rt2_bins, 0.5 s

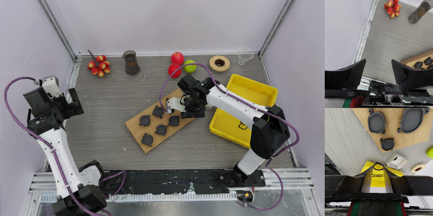R 272 -127 134, 17 12 -98, 98 8 18, 36. L 235 406 253, 75 19 -63, 29 -96 5, 84. Camera -173 15 951, 50 1 -87, -1 -100 -2

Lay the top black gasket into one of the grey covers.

0 144 215 120 132 112 154 163 128 128 128 128 128 128 0
